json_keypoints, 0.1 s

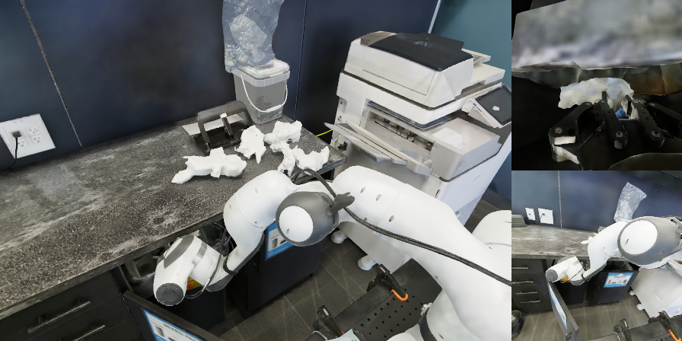R 724 367 -161, 83 -26 -49, 28 96 -3, 30. Camera -33 499 737, 66 -42 -62, -53 -85 1
{"arm": {"points": [623.6, 397.6, -102.8, 716.9, 342.7, -160.4, 730.7, 390.5, -162.0]}}

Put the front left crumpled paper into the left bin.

{"arm": {"points": [624.5, 402.4, -105.9, 715.7, 331.8, -161.9, 737.4, 419.5, -164.3]}}
